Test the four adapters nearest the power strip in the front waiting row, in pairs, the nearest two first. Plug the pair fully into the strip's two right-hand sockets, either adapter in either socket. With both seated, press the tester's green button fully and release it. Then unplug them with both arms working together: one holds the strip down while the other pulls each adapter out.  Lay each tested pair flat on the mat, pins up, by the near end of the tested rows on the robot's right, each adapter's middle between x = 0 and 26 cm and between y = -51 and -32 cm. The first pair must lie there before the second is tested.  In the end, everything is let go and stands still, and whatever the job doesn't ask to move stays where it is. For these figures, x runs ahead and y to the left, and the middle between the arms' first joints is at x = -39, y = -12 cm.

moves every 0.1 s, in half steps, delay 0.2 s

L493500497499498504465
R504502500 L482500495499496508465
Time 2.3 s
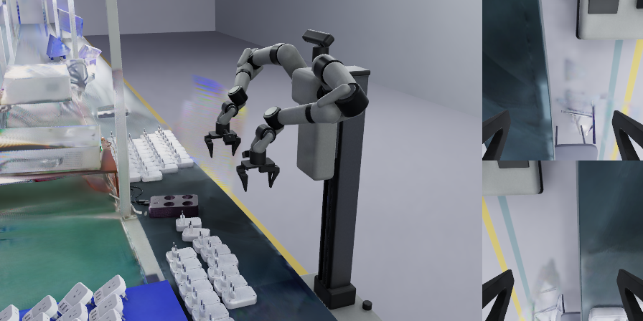C521 R479687744498600501406498465089e511599814 L515687661502600501594498535089e582599627

R504502500 L469500490497492514478
L460502487496490516500e485502501
L444504485495488524500e478510500
L427500478492484531500
L448498484496490522500
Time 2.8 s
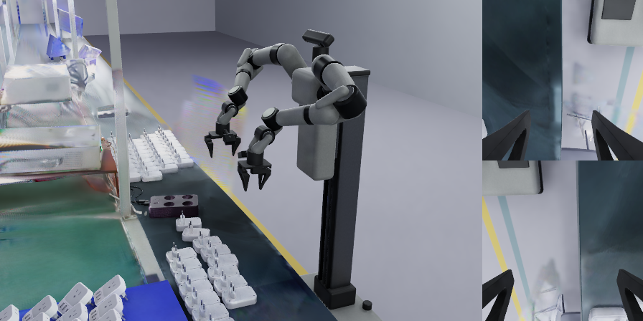C521 R479687744498600501406498465089e511599814 L509688659492600499592507539053e580601626

L460510487498488516500
L444508483495484524500
L425504478492482533500e474540501
L429508484494484532500e473542503
L452508486497488520500
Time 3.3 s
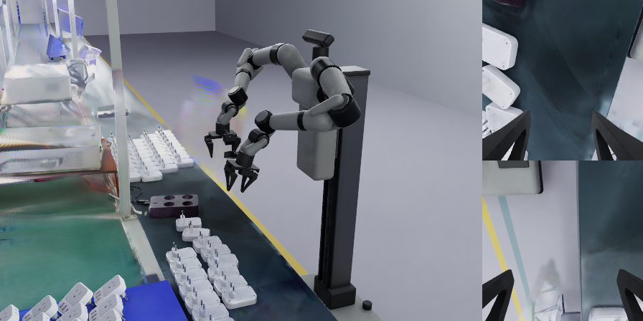C521 R479687744498600501406498465089e511599814 L493687655469595492582531549053e576608626

L451506488498488521500
L439504481496484526500
L435508479497480529500
L444514485501478526500
L456516487507478520500
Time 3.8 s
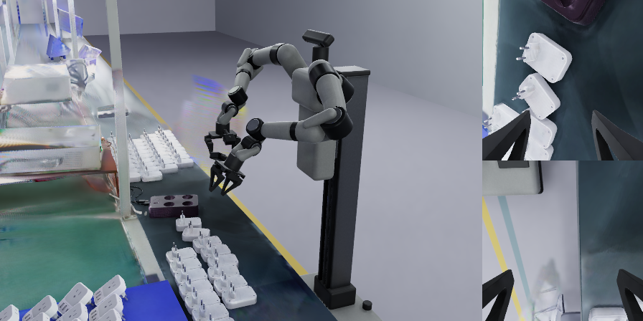C521 R479687744498600501406498465089e511599814 L477687651448584483565551556053e572619627

L468516490514478514500
L478514491520474510500
L486516492524472509500
L491520495528472506500
L496524494528472504500
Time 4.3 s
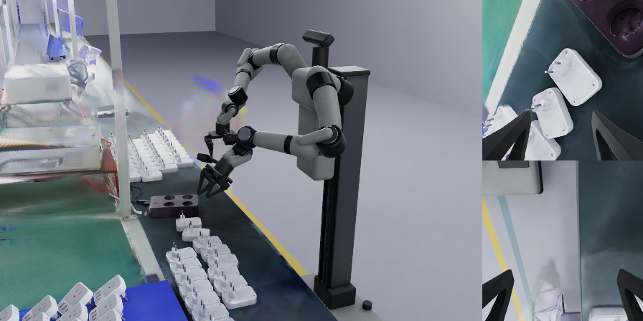C521 R479687744498600501406498465089e511599814 L467688648439577480543553573053e569634630

L495520496528472506500e509580538
L495520496526472506500e509584544
L497522503528474504500
L494520504530474505500
L493516495528472506500
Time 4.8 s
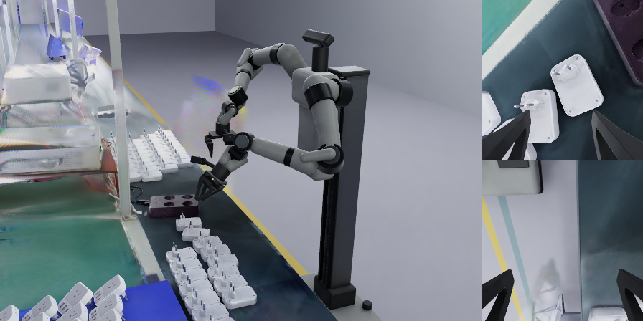C521 R479687744498600501406498465089e511599814 L464691646438577483520536591053e571651638

L495518496526472504500e494568566
L499516502516484502500e495552554
L498514506516488502500
L495510502520486503500
L495510496519482505500
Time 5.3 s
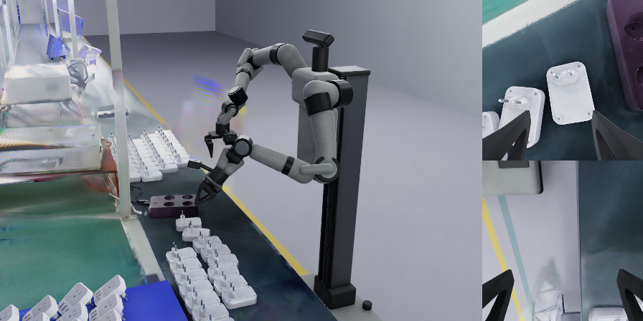C521 R479687744498600501406498465089e511599814 L462693645437577486500518598053e570665650

L498514499516482502500e489532551
L498516499516484502500e487532555
L497510497515488501500
L500508500511492500500
L503508499504496500500
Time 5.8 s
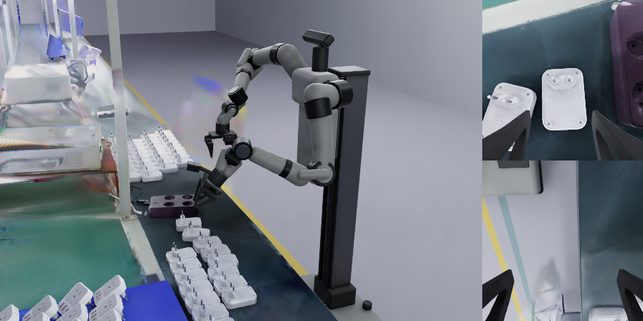C521 R479687744498600501406498465089e511599814 L461694644436576488487504599053e567671660

L503508499
L503508497
L501506496
L501504496
L503504497
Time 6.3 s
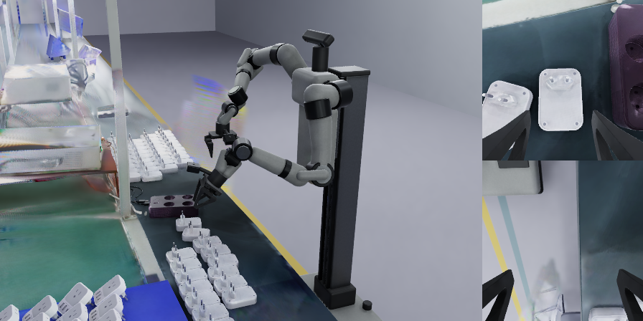C521 R479687744498600501406498465089e511599814 L461695645436576490485501599053e567672662

hold
hold
hold
hold
L490510498
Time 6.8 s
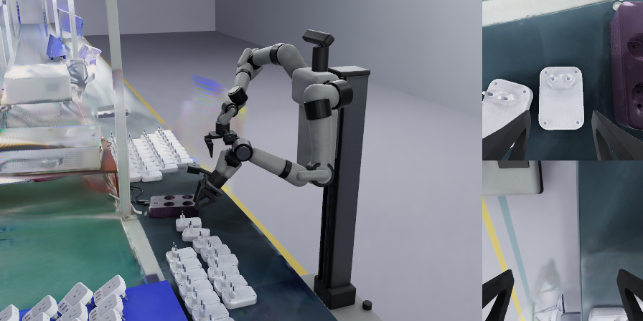C521 R479687744498600501406498465089e511599814 L461695645436576489484501599053e566672662

L480520497502498501500
L464536493
L450540496501498503500
Re497482490 L451536499e464494516
Re498478489 L461528500e469496518
R493494497 L468516505
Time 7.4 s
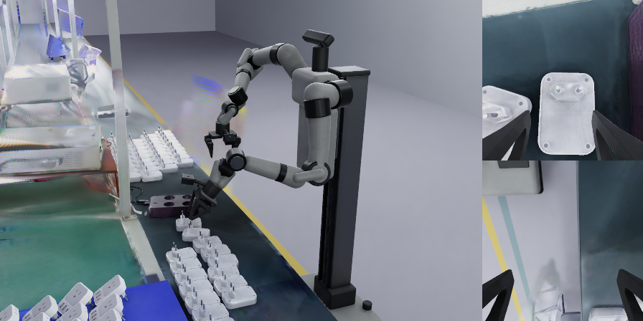C521 R480687745498600501406499466089e511599814 L456705642438577488481500598053e563671663

R493494495 L473512503
R501500498 L481504504501502503460
L492502505500502500460
L496498505500500500460
L499500504500500500466
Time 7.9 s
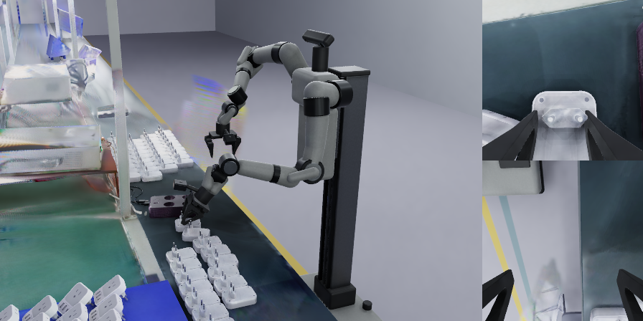C521 R479687744498600501406498466089e511597813 L450709641437577488481500598037e559670665

R504504501 L498500506500502500466
R502502501 L497498503500502500466
hold
hold
hold
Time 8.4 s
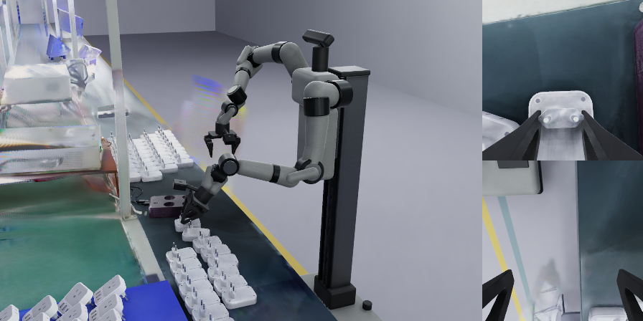C521 R479687744498600501406498466089e511596813 L450709642437577489482499598034e558670665

hold
R500498496496498500500 L500490500
R497494490491496501500 L500476500
R493486478481490506500e518476509 L501452503501500503490
R488478470472486506500e525470514 L497428503502500507490
R481470467469486509500 L499428513510504514490
R479474471469486509500 L506440517516506521490
R481472467467486509500 L512452530522508526490
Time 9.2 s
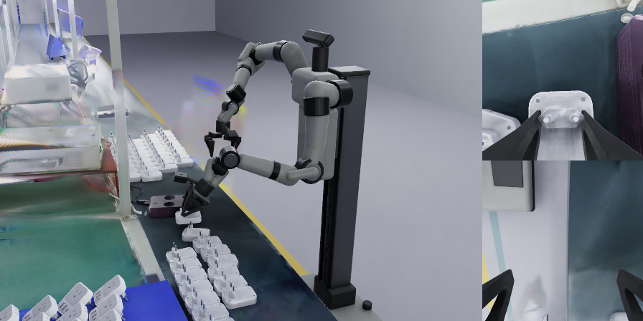C521 R479684737497599484410490457089e514593814 L450701644435576491483497599034e559671665

R487478467466486506500 L519472535526510527490
R484476470465486508500 L516470536527510530490
R484478468467484507500e507492503 L516466532523508528490
R484478468467484507500e499496497 L514462535525510531490
R482474463467484509500 L514460537526510532490
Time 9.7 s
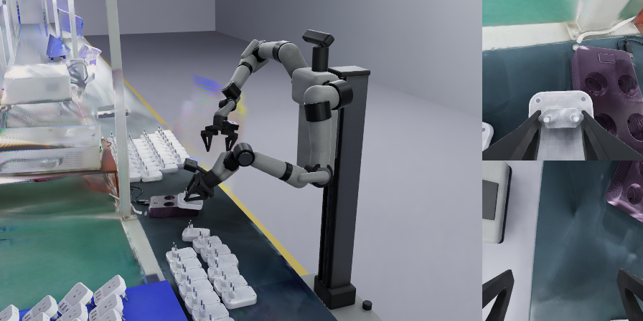C521 R476677727495588453419469451089e518591818 L452690652420559510494475597034e568675667

R489472457467484509500 L515462534525510531490
R489476462467484507500 L516460536525510531490
R489478462467482507500 L514458535525510531490
R487478461467482507500 L513460533525508529490
R488478459467482509500 L515458534526508532490
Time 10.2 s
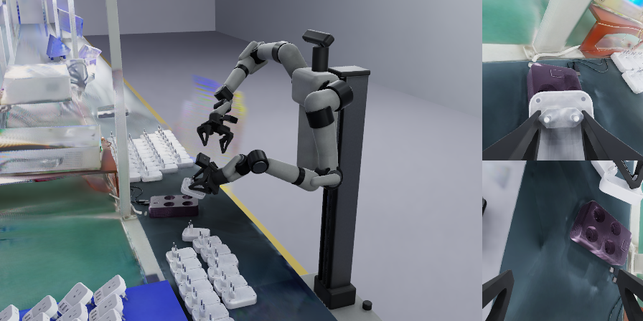C521 R473670718499570428428449452089e516593817 L456682662410533529512455588034e577679673

R488478459465482508500 L515456534526508532490
R490480458465482508500 L517458534526510532490
R490480458467482507500 L518456532526510533490
R492480459467482507500 L516456532525508531490
R492478460467482507500 L516462532525508529490
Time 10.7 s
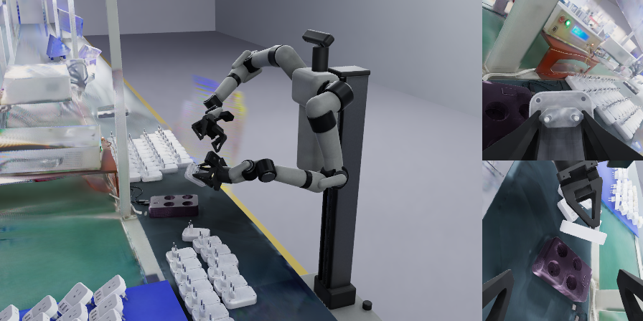C521 R469663707508545411440431460089e510603813 L459673671409502542533441574034e583682681

R497488469474486505500 L515460534527510530490
R498494478483492504500 L517460534526510532490
R500498489493496502500 L516462532525508529490e510502519
L513468528522506526490e508500514
L510474519516504519490
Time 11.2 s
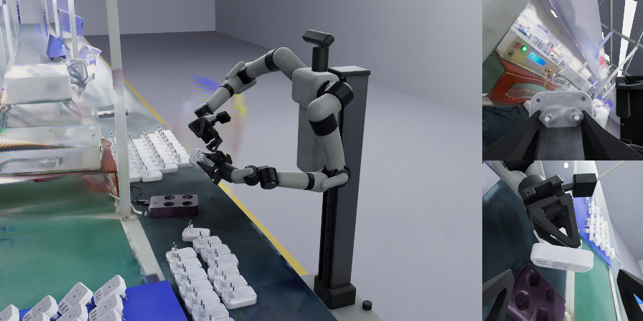C521 R468658700517525405447421470089e504613808 L463664680416470546554438557034e586683688

L504482517510504512490
L499484515507502509490
L497486514505502508490
L498486510503500508490
L500488506502500505490
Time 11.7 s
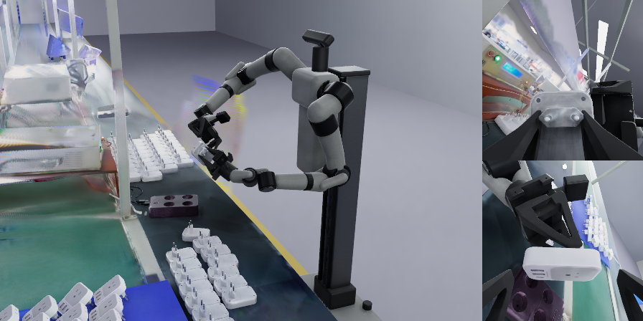C521 R468658700517524405447421470089e504614808 L464660685423456545563438547034e587683691

L499490504
L496494505
L495494507
L496492505
L496492499
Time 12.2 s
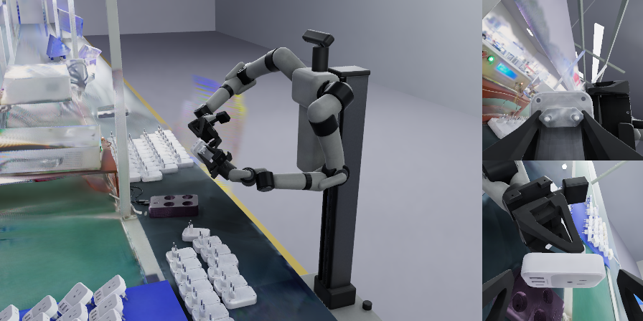C521 R468658700517524404447421470089e504614808 L463660688424454545565439545034e586683692

L497494497
L500494496
L500494496
L500492496
L500492496
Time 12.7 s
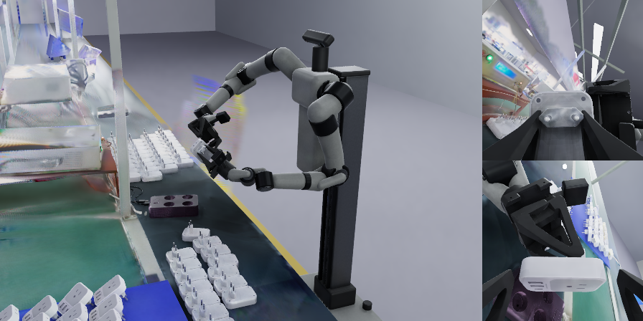C521 R468658700517525405447421470089e504614808 L463660689424453545565439545034e586683692

L501494498
L501496498
L501496498
hold
R497504497
R497506492501500496500
R495510485504500495500
R493512478503500493500
R486512475
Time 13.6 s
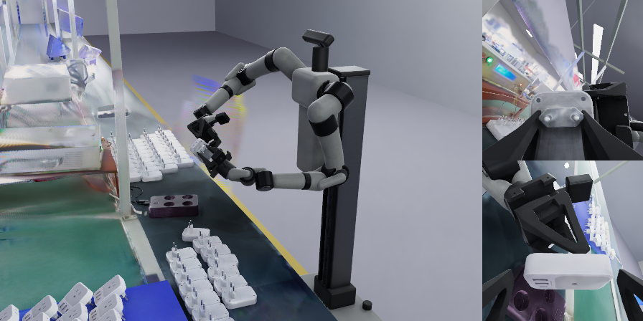C521 R467660699518526405447421469089e503615807 L463659688424453545565439546034e586683693

R486514475
R488518476
R488518476
R490512481
R494508489
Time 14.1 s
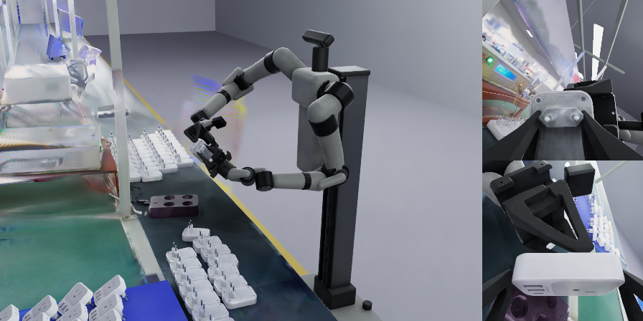C521 R465663694519526405445423468089e501619803 L463659688424453545565439546034e586683693

R498504495502500501460
R496502499502500501460
R500502500500500500460
R500502500500500500460
R498502499502502501460
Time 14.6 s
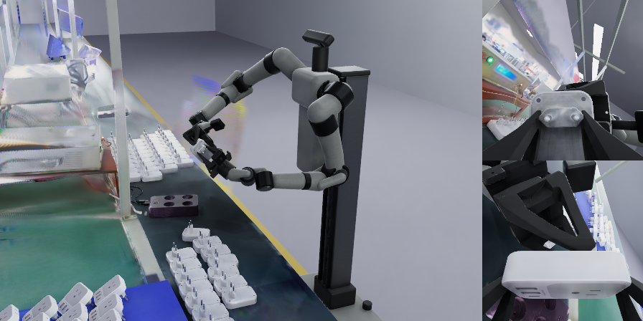C521 R464664692519526405445423468082e500621801 L463660688424453545565439546034e586683693

hold
hold
hold
hold
L499500502500500500520
L499500502500500500520
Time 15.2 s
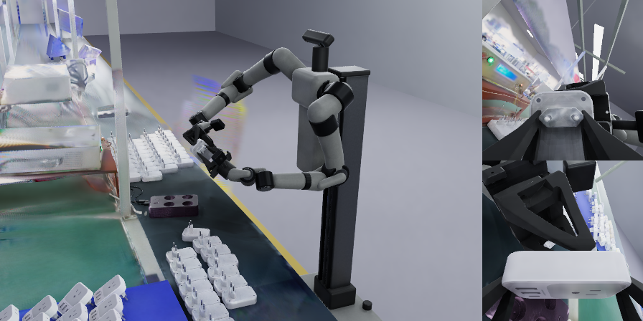C521 R464664692518526405445423468082e500621801 L463660688424453545565439546034e586683693

L499500502500500500519
R504494500
R503496499
hold
hold
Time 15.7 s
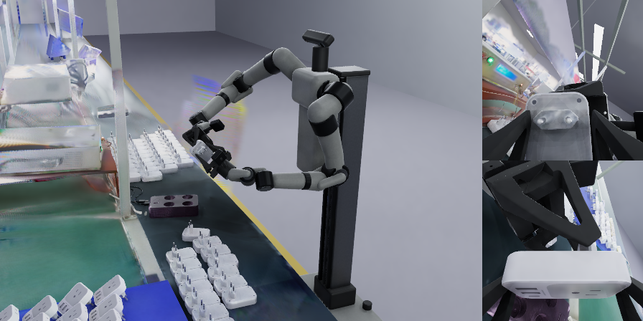C521 R463665692517527405445423468082e500621801 L463660688424453545565439546053e586683693

R503496499 L503500499
L504500495
R499500504 L516498476
R497500507 L526500459
R490504509503498503490 L531508448493500495500
R482508513510498508490 L527516452489502489500
R474512505518498515490 L517522451481500482500
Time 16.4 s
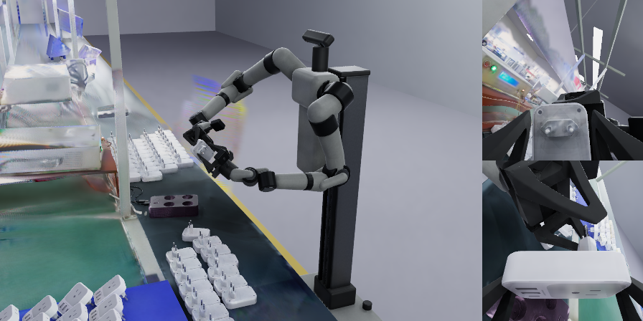C521 R464665692519527405445423468082e500621801 L466658682424452544565440548053e587683690

R472508496524498522490 L509526454473498475500
R467510492529498526490 L501526453468498473500e510488433
R470512489531496527490 L499528452468498473500e507486430
R473514487531494527490 L498530454469496473500
R470514489531496527490 L500528455471496474500
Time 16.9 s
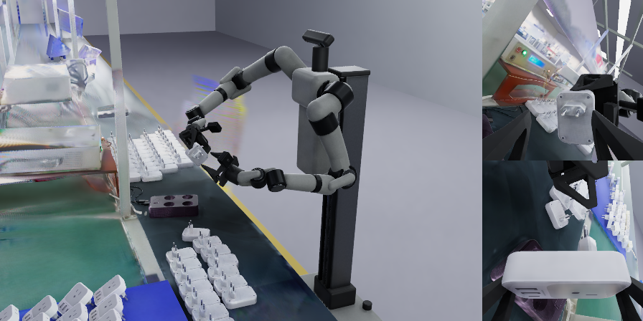C521 R458668693515546413458423452082e498617799 L469664669416475549553441561053e591682680

R469516490531496527490 L499530452469496473500
R472516489531496527490 L499530446466496472500
R470514489531496527490 L501530447466496472500
R472516489531496527490 L501528447466496472500
R469514490530496529490 L500528449468494473500
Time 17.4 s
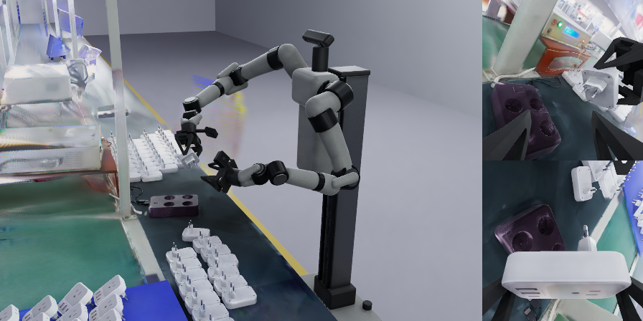C521 R451672691505570429478431431082e496613794 L469671658413507548538448577053e590678667

R470514489532496527490 L501528447469494473500
R470514489532496527490 L502530445469494473500e495462440
R471512487530496529490 L503532441468494471500e492458437
R470512489531496527490 L503532441466494470500
R469514490531496527490 L502530443466494470500
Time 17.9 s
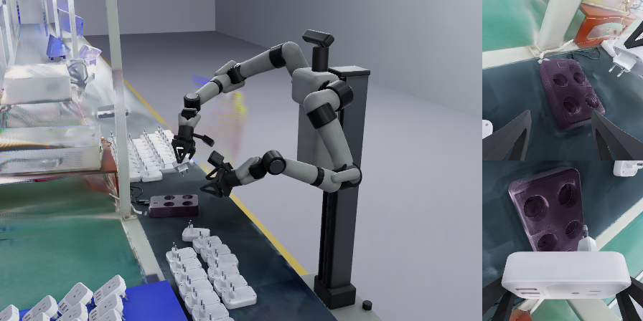C521 R444677689489586451495450413082e493610787 L469677645415537538525464590053e589671654

R470510489529496526490 L503528441468494473500
R475510488527496525490 L504526444471494474500
R470510489529496526490 L505528442469494473500
R470512489530496529490 L504530439468494473500
R473514487529496526490 L505536448474494477500
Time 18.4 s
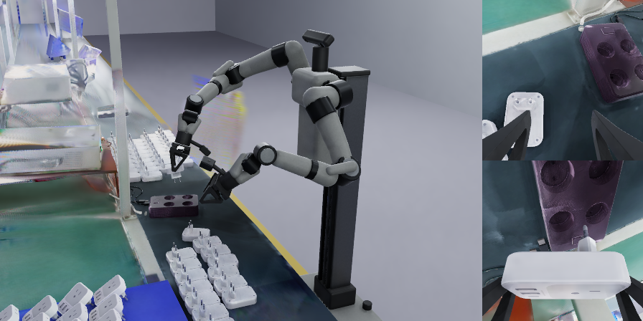C521 R438681688471592474508475404082e491608777 L469684633426563522516485598053e584662643

R479514488524496522490 L505538459482494485500
R482508491516498515490 L506532474489496489500
R490514494507500509490 L504524484494498493500
R491518496504500506490 L504520489
R494524500 L502514490
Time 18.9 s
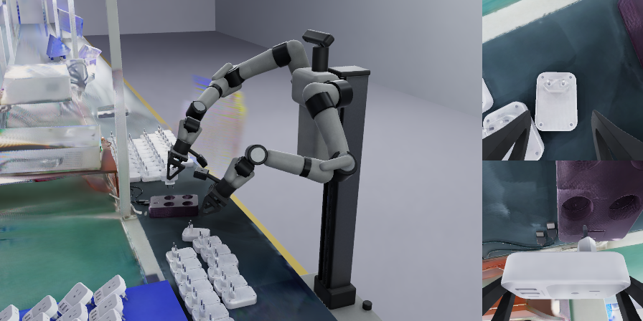C521 R433685686456589490514496401082e490609768 L469693626435576509512498599053e581656639

R498522499503500503490 L502514490
R501520498 L503516493
R499516497 L503510493
R496512499 L503504493
R496512499 L503504493
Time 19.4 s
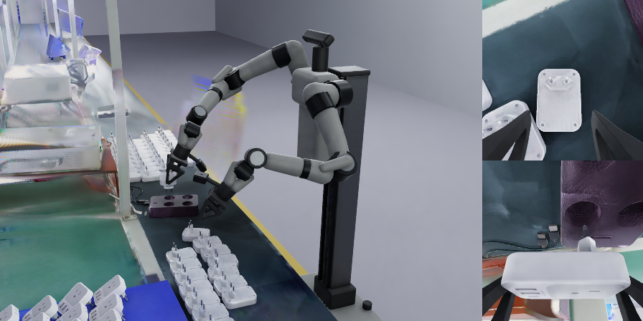C521 R432689686453588493514500401082e490611766 L469695625436576509512499599053e581656639

R499512497 L502504494
R500512496 L503502493
R499508497 L502502494
R499504497 L501502496
hold
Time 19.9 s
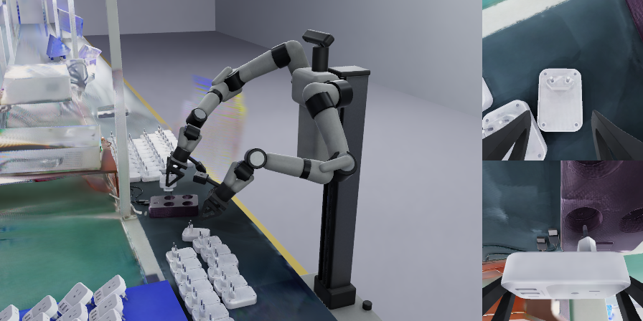C521 R431692686453588493514500401082e490612765 L469695625436576508512499599053e581656639

hold
hold
hold
hold
hold
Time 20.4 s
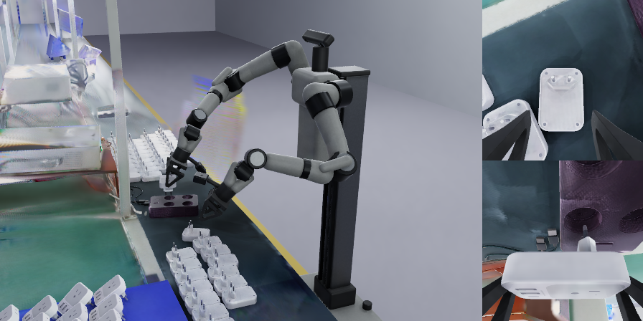C521 R431692686453588493514499401082e490613765 L469695624436576508511499599053e581656639

hold
R504506501502502501490
R505510504
R507514503502502501490
R507514503
R506516502
R504518501
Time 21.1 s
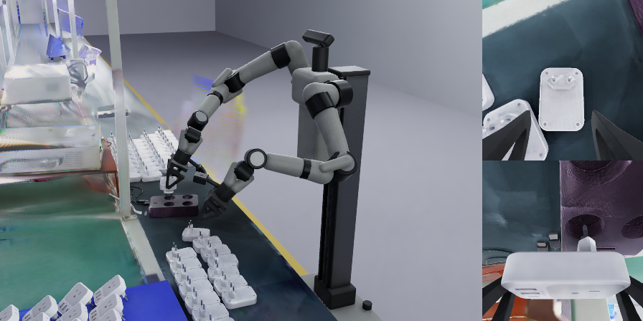C521 R432694687452588494512500401082e490614765 L469695624436576508511500599053e581656639

R503518497
R500520500
R501518503
R503516503
R505514504
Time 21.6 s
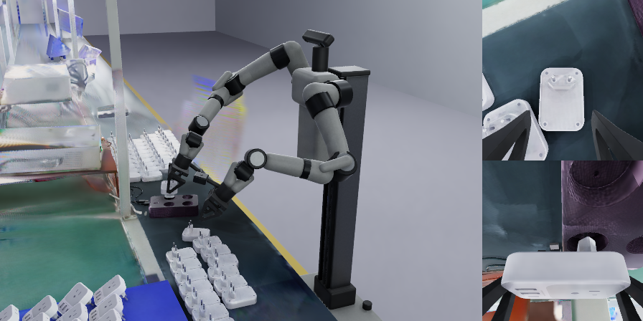C521 R432699687452588494512500401082e490616764 L469695624436576508511500599053e581656639

R506514507
R505516504
R505518504
R504522506
R505526508
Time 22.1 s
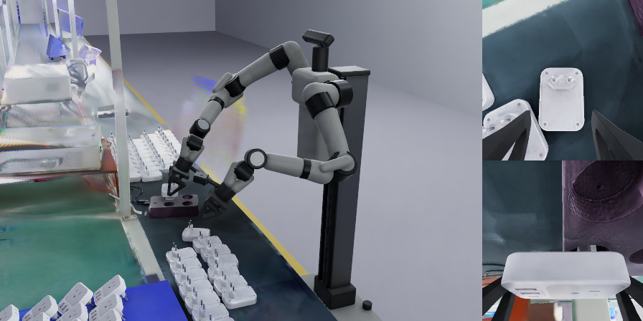C521 R433701687451587493512500401082e491617764 L469695624436576508511500599053e581656639

R505522508
R507522509
R507522509
R500500500500500500490
hold
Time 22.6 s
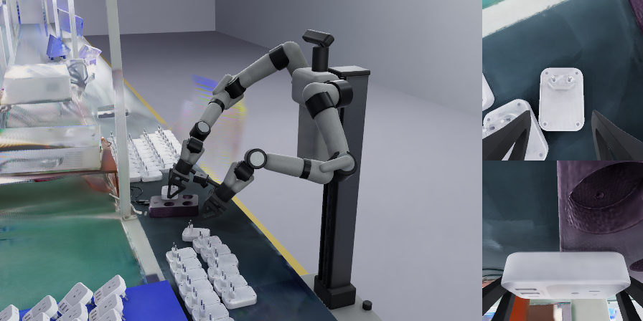C521 R433703687451587493512499401082e491619763 L469695624436576508511500599053e580657639

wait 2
L491510501
L482522502
R502502501500500500514 L464536505
R502502501500500500509 L448538508
R502502501500500500509 L450532507
L459524508
R502500501 L468514505
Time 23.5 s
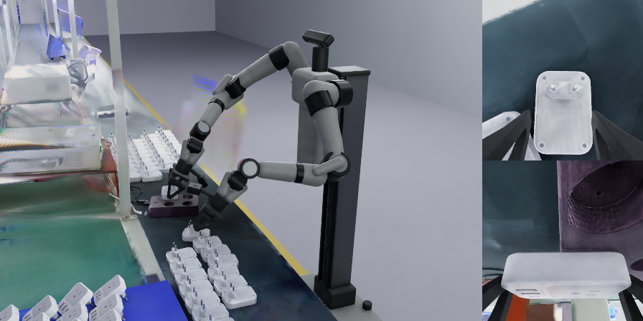C521 R432703687451587493512499401088e491619763 L464706624437578507511499599053e575657641

R500496500 L476510506
R500478500 L485502505499500502460
R500458500 L493500508499500502460
R497454501 L496498505499500502460
R496462505 L497498503500502500466
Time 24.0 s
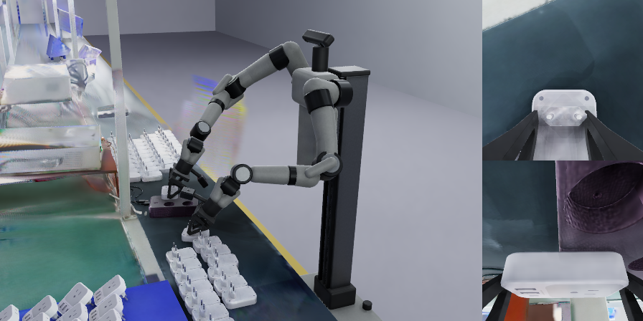C521 R433702686451587493513499401089e491618764 L458709624436577506511500599037e570658642

R498480506 L497496503502502501467
R499488502 L498500506502502501466
R505490504498502495500 L499492504
R509488505494502493500 L497478503
R515478510484502485500 L500452506501500503490
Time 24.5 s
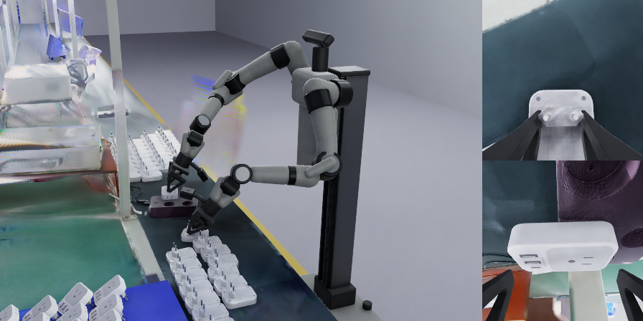C521 R433697686451587493513499401089e490615766 L458709624436577506510501599034e570658642

R520468514474504479500 L499432508505500504490
R520462516471504476500 L501432515511502511490
R521466519473504477500 L505446526517502513490
R524466516471504476500 L508458546524504520490
R528464515469504475500 L514474559533506521490
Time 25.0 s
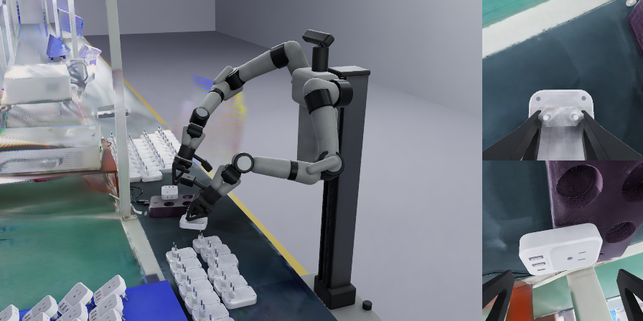C521 R438692688465591478509480403089e491612775 L457696627432572510511497599034e572658642

R530466518469504473500 L511476560532506523490
R529466520469504473500 L505468560531508525490
R528464517469504473500 L503462559531508527490
R528466515469504473500 L506460558532506527490
R528466515469504475500 L506462558532506527490
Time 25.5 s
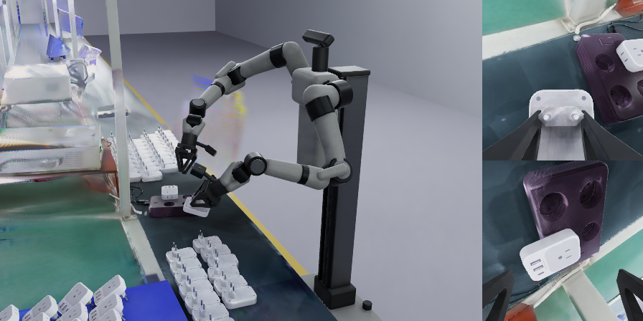C521 R446683691483587454499453412089e493610787 L460689640421554529518475595034e580665648

R528468515471504476500 L506466556531506525490
R528466515471504476500 L507462554531504527490
R529462513469504475500 L506456556532504529490
R531462514468502473500 L509458555532506527490
R528462515468502473500 L508460552531506527490
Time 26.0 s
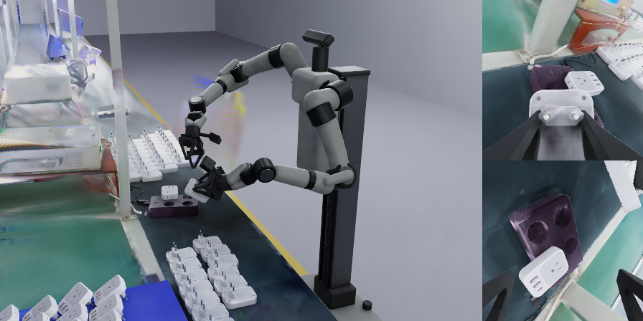C521 R453676694499574433484433427089e497610796 L461680654413526543530457585034e585673658

R528462515468504473500 L506456552530506529490
R529462513469504475500 L508456557532506527490
R529462513469504475500 L510458557532506527490
R527462513471504476500 L510458553531504527490
R525464514471504476500 L508458552531504527490
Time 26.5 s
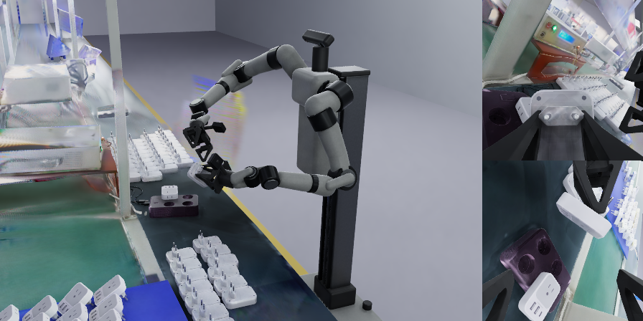C521 R461667697512551415465422448089e500611803 L463671667413494549544444570034e588679670

R525462512470502478500 L510456553530506529490
R516476508482502487500 L508470531521504519490e505504521
R509482505488502491500 L506476524518502515490
R506480502490502492500 L505480527518502515490
R507484503490500494500 L505476532518504515490
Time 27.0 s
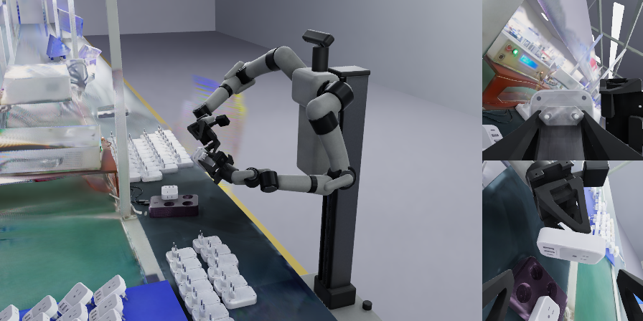C521 R467661699516531406451420465089e503613807 L465663678419467548557439555034e589682680

R506488502494500498500 L500486523511502511490
R502492501 L495486518507500509490
R500492500 L495488518506502507490
R498492499 L497490514504502506490
R498492499 L498492510504500506490
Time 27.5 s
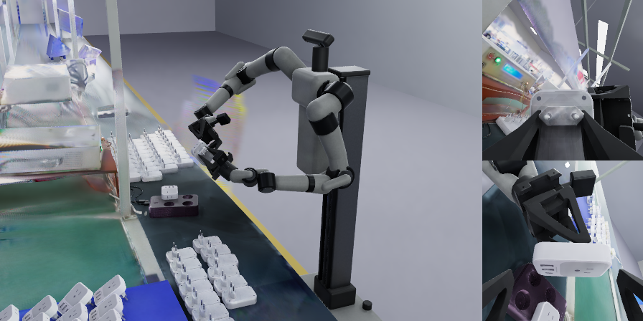C521 R468660700517526405448421469089e503613807 L464660685423456545563439548034e589682684

R500492500 L498492510504500506490
R500494500 L497494507
R497496501 L496496509
L496494509
L498494506
